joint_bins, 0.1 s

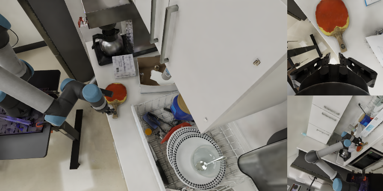R joints -206 -70 113 -133 -86 265, 542 -98 80, 3 7 -100, 93 -36 0, 31. Camera 730 -513 1076, 4 45 -89, 100 -7 0

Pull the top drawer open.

126 129 129 126 131 113 91
